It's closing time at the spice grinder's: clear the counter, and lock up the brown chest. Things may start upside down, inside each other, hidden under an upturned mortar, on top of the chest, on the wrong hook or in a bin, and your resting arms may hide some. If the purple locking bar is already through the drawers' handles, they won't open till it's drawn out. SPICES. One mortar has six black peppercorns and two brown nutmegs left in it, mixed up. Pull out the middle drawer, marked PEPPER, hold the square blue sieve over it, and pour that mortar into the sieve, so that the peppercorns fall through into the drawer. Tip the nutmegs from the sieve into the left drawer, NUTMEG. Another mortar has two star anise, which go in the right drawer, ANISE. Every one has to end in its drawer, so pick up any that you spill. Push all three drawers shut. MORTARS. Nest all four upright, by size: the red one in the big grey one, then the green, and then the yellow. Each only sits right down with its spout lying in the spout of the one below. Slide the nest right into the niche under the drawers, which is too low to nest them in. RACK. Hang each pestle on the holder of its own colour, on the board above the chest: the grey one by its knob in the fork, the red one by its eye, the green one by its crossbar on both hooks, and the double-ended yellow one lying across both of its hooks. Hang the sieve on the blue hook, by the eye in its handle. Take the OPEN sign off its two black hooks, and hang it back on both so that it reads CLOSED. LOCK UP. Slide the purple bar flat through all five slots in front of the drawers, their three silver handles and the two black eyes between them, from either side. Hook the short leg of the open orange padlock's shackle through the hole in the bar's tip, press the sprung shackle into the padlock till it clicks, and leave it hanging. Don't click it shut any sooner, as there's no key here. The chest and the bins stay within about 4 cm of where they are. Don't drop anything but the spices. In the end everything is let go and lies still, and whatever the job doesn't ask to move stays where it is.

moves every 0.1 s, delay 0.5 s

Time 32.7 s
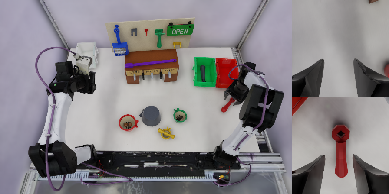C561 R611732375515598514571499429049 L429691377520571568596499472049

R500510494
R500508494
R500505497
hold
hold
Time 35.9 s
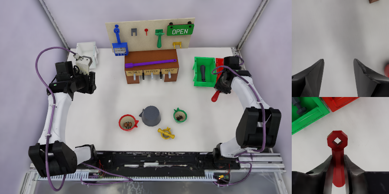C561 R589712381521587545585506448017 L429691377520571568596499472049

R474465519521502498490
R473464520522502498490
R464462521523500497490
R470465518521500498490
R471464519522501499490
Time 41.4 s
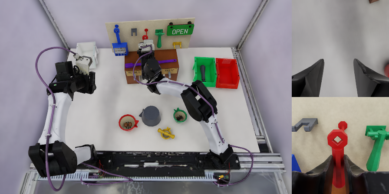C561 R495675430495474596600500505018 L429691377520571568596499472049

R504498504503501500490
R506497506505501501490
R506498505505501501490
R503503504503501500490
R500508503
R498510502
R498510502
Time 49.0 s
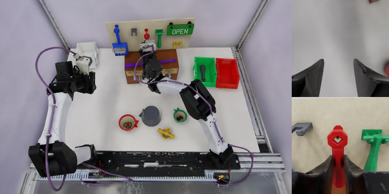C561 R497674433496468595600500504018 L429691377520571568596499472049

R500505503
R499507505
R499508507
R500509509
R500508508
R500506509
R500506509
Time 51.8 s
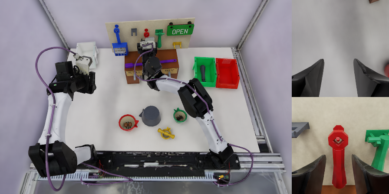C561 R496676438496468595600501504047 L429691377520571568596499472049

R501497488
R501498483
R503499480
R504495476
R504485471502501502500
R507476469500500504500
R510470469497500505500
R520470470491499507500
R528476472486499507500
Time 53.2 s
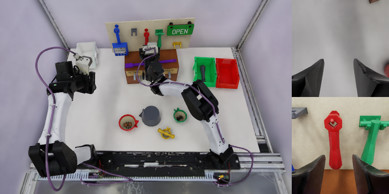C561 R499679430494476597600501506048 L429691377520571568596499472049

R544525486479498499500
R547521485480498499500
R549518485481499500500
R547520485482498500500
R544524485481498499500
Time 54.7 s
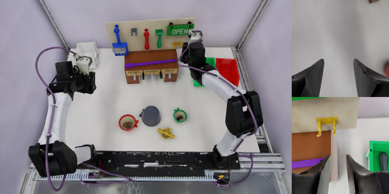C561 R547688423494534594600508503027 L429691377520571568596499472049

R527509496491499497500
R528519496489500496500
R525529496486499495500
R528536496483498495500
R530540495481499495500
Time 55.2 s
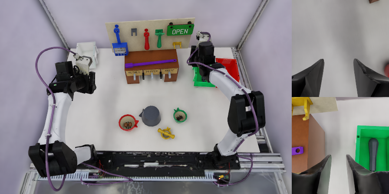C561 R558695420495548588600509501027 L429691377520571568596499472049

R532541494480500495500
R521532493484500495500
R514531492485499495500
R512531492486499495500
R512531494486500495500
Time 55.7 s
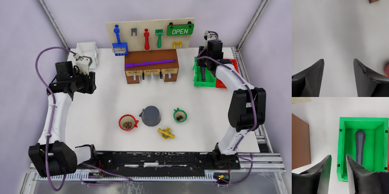C561 R569701421497559580600509497027 L429691377520571568596499472049

R511531494486501496500
R509523492489501496500
R507518492491500496500
R506514493492500496500
R506513495493501495500
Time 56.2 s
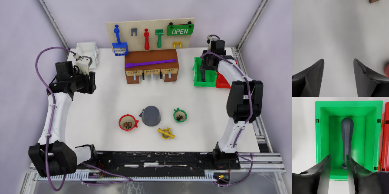C561 R578715421500575566600506493027 L429691377520571568596499472049

R506513495494501495500
R506513494495501495500
R506511496497500496500
R505510498498500496500
R505511499498500496500
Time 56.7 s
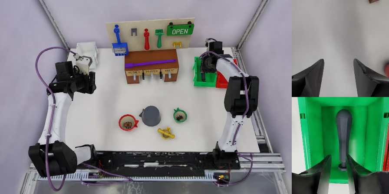C561 R579723420501582557600504492027 L429691377520571568596499472049

R505511500499500496500
R505508501500500496500
R505503501501500496500
R505501501501500496500
R505501500501500496500
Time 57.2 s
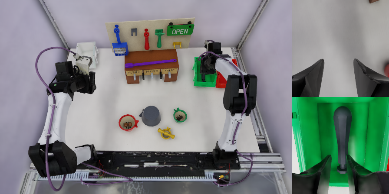C561 R579727420502584554600503491027 L429691377520571568596499472049

R505502500500500496500
R504502499500500496500
R503502498
R502502498
R501503498
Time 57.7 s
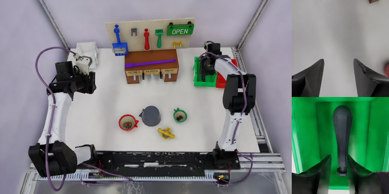C561 R579729420502585553600503491027 L429691377520571568596499472049

R500503497
R500503497
R500503497
R500502498
R499501499
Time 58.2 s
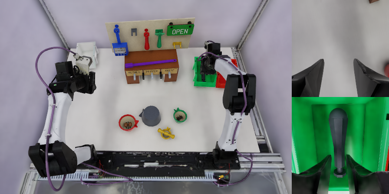C561 R581729420505584553600500491027 L429691377520571568596499472049

hold
hold
R499505500
R499509500
R499509500
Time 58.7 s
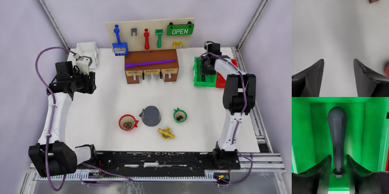C561 R581729420505585553600499491027 L429691377520571568596499472049

R499511501
R499511503
R499511504
R500512504
R500511504
R500508503
R499505502
R499502502
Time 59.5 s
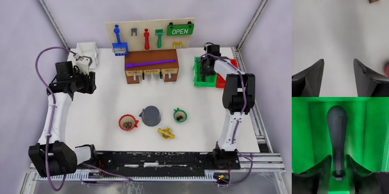C561 R581732420505585553600499491027 L429691377520571568596499472049

R499502501
R500502501
R500502501
R500502501
R499502500
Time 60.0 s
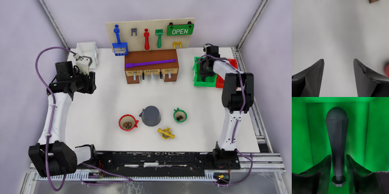C561 R581735421505585553600499491027 L429691377520571568596499472049

hold
hold
hold
R500500500500500501481
R500500500500500501481
R500500500500500501488
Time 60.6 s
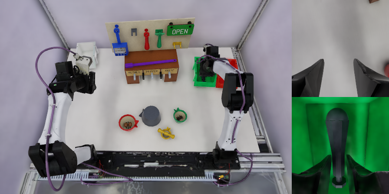C561 R581735421505585553600499491027 L429691377520571568596499472049

R499500500500500500489
R499500500500500500489
R499500500500500500489
R500494500
R500488499
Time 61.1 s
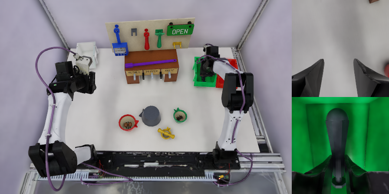C561 R581735421505585553600499491020 L429691377520571568596499472049

R500476499
R500464499
R498451493497501503490 L506500501504503500500
R496439490495502506490 L512499501507506499500
R494431487494504509490 L517499502510508499500
R488430480493505512490 L522498502513511499500
R485434472491507514490 L525496505515513499500
R482439466490507514490 L524495506515513499500
R477441463490507515490 L525494507516514499500
R472441463491507516490 L525493507516514499500
R470443464492507516490 L525493506516514499500
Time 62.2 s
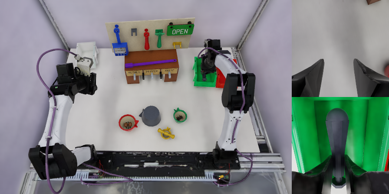C561 R580725420502589546600503490020 L431691376522568570595500470049

R467445465492508517490 L525492506516514499500
R461447465493507518490 L525493506516514499500
R459450465493506517490 L524493506516513500500
R453452465494506518490 L525493505516513500500
R451453466494506519490 L525492505516514500500
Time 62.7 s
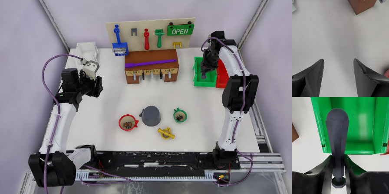C561 R574712412491594534597516482020 L438692377532557576591504458049

R453454468495506518490 L523492504516513499500
R451458468494506519490 L523492504516513499500
R450462467493506519490 L523492503516513499500
R451467467492506519490 L523491503516513500500
R450470466491505519490 L523490503516513500500
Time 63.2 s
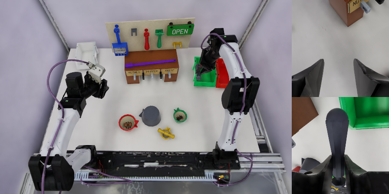C561 R563703403477594524591529471020 L446692379543546578585510448049

R449470469491505520490 L523491503516513500500
R451470472493505519490 L522493502515512499500
R449469476493505520490 L522496502514512499500
R447468477493504520490 L523497502514512499500
R450467480494504520490 L522496501514512500500
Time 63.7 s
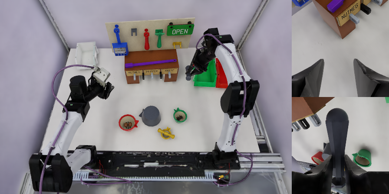C561 R548695395462591519582543463020 L453691380553534578578517439049

R449468480492503520490 L522495501515512500500
R448467480491502521490 L522494501515512500500
R452467482492502520490 L521494500514511500500
R450468482490501520490 L521495499514511500500
R449469483488500520490 L522495499515512499500
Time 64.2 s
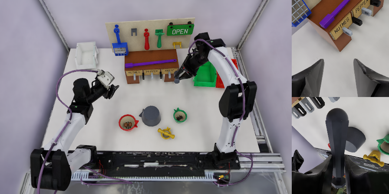C561 R532693388447584511572551452020 L459691381563523575570525433049

R455469485490499519490 L519496499514511499500
R454471487488498519490 L520496499514511499500
R455474490486497518490 L520494498514511500500
R464479493487498514490 L517493497512509500500
R465477495488497513490 L515495496511508500500
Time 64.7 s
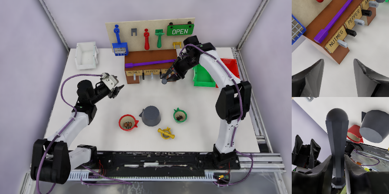C561 R516689384433574504560557444020 L466690382571513569562534430049

R469471495490496513490 L513496496511507500500
R474468495493496512490 L512499496509506500500
R475470494493496512490 L511501496507506500500
R478474492492496510490 L510500495507506500500
R479475493492496509490 L509500495506505500500
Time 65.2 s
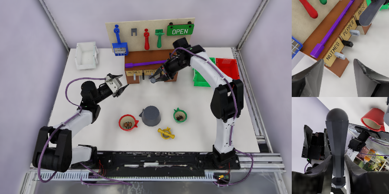C561 R503687382423564494552557436020 L472690383578504562555542428049

R482476493494496508490 L508502495505505500500
R484476492494495508490 L507502495504504501500
R486476490493495507490 L507503496504504501500
R486476491493495507490 L507503496503504501500
R486478489492495506490 L508504496503504500500
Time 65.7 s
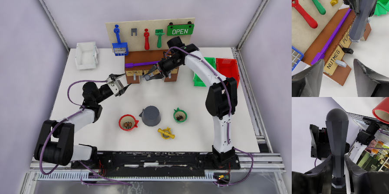C561 R495683383419557488549555433020 L475689384582498558552548429049

R488479487492495506490 L507503496503503500500
R491480487493496505490 L505502496503503500500
R493481487494497504490 L504502496502502501500
R495481487495497504490 L503503496
R495481488496497504490 L502504496
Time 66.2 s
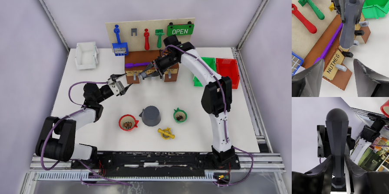C561 R491681385416553485548556432020 L477688384584496555549550429049

R495481488496497504490 L502504496
R495483489497497504490 L502504496
R497489492498498503490 L502503497
R499495496 L501501498
R501497499
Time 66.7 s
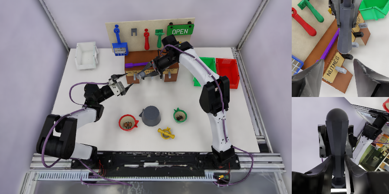C561 R490681385416551482548554431020 L478688384584494553548552429049

R502498500
R502499500
R501499501
hold
hold
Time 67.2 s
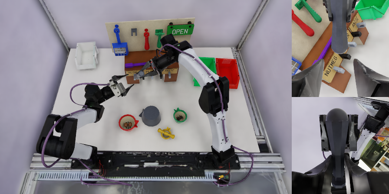C561 R488677382415547478548553430020 L478689383585495552547552429049

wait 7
L507501504
L513501507
L513502508
L512500513
L508494517501497499500
L508489518503497499500
L506489517503497499500
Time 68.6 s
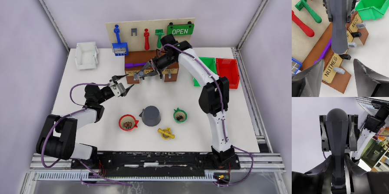C561 R488677382415547478548553430020 L479689382586495551546553428049

L505490516503497499500
L506491515503497499500
L508490516503497499500
R500499498 L510490516503498499500
R499498497 L508489514503498499500
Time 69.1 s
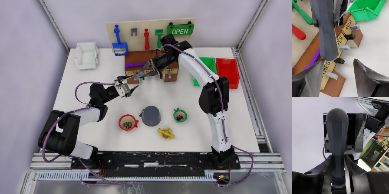C561 R488677382415547478548553430020 L484691382587497549544551426049

R498498496 L506489512503499499500
R497499496 L504490509503499499500
R497500496 L504491508
R497500496 L504491508
R498500496 L504491508
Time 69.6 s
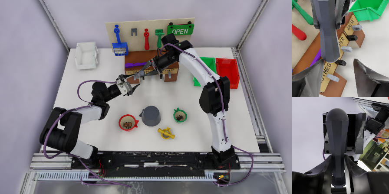C561 R489677383415548480547554430020 L486692385586497551545551427049

R498500497 L503492507
R498500498 L502494505
R501501500 L499498502
R503502503 L498500501
R503502504 L498500501
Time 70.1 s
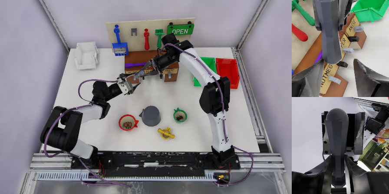C561 R489677383415548480547554430020 L486691386586497551546551427049

R503502504 L498499501
R503502503
R503502503
R502502502
R501502502
hold
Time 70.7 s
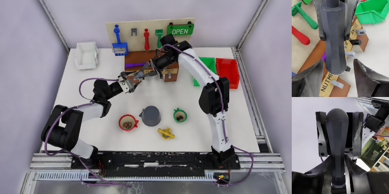C561 R488676381415547478548554431020 L488689387586495551546552428049

hold
L500501500500500500469
L500501500500500500469
L500501500500500500478
L500502499499500500487
L501502499499501500487
L501501499499501500487
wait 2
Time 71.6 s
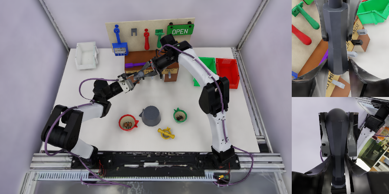C561 R488676381415547477548554430020 L487689388585495552546553429032

hold
hold
R500501501500500499516
R500501501500500499516
R500501501500500499514
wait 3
R500502501
R506501502
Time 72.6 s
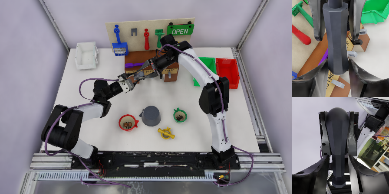C561 R488676381415547477548554430034 L487689388585495552546553429032

R513498504
R517495505
R519494505
R518495502 L499498509498495496490
R516495499 L498496518495489493490
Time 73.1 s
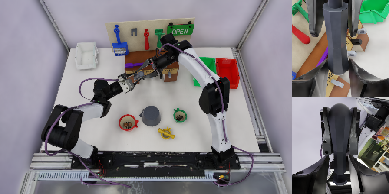C561 R488675381415547478548554431034 L487689388585496552546552428032

R522503498499498497500 L497494528493484490490
R528510497502498494500 L496489535493479487490
R537515496506497490500 L495486536494478487490
R543518495510496487500 L493486534494478487490
R541515493511496487500 L492486529496481489490
